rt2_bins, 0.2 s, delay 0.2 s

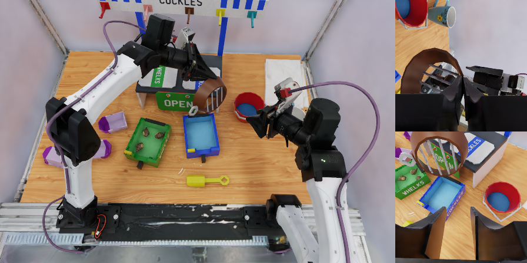R 247 -213 264, 75 60 -29, 61 -79 -7, 36. L 368 -91 289, 11 -91 -40, 2 -40 92, 4. Camera -112 -39 855, 46 -1 -89, 0 -100 2

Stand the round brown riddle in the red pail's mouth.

0 128 128 128 129 129 128 147 120 105 129 141 85 108 255
